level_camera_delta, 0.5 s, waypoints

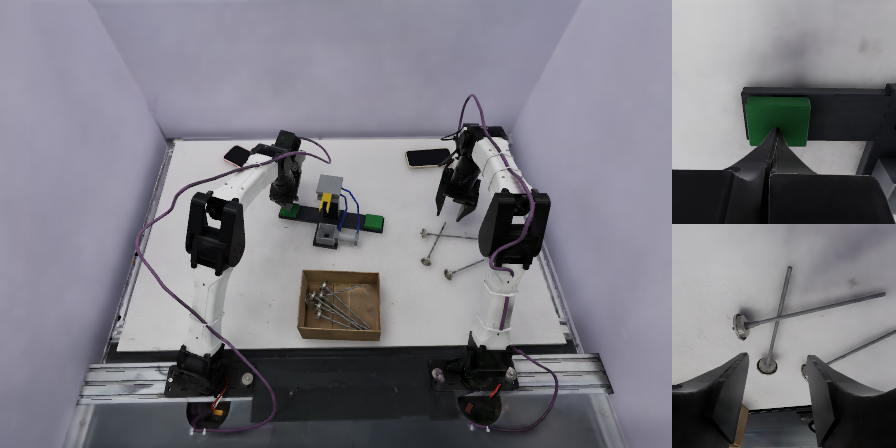R 305 836 562, -3 100 0, 94 3 -33, 50. L -142 884 622, 5 95 30, 99 0 -17, 0. Camera 926, 0 85 53, 100 0 0

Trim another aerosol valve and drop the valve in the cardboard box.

R487507506499481496501 L501530504498500501500
